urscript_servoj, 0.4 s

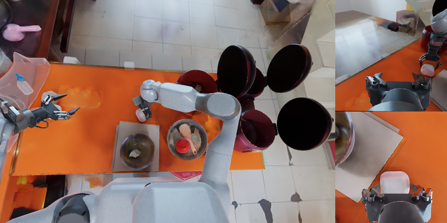R joints 42 77 -99 85 46 -23 -53, 445 24 32, -10 10 -99, 86 50 -4, 89. L joints 130 -17 -108 -114 -59 35 46, 421 348 283, 61 -55 -57, -68 -73 -1, 88. Camera 154 25 1076, 28 -14 -95, -1 -99 15
servoj([0.7411, 1.3442, -1.7312, 1.4773, 0.8094, -0.4029, -0.9194]) # right
rq_move(2) # right
servoj([2.2721, -0.3014, -1.8774, -1.9833, -1.0303, 0.6049, 0.8010]) # left
rq_move(4) # left

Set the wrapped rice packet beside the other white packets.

servoj([0.9239, 1.2855, -1.6942, 1.5448, 0.8290, -0.4219, -1.0519]) # right
rq_move(0) # right
servoj([2.3116, -0.0988, -1.8553, -1.9641, -0.8671, 0.4777, 0.9165]) # left
rq_move(0) # left
